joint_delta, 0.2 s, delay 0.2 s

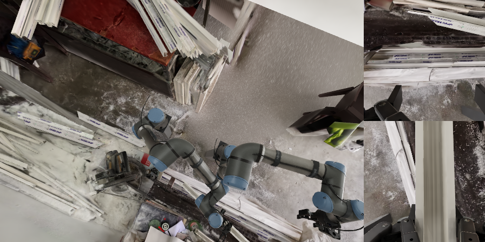R joints -23 -134 -66 -51 93 -8, 444 419 127, 9 32 -94, 96 -27 0, 43. L joints 8 -84 -83 -108 62 99, 195 759 439, 48 -1 -88, 0 -100 1, 87. Camera 194 2 1518, -18 -9 -98, -45 89 0

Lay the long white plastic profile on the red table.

R478602464431516452460
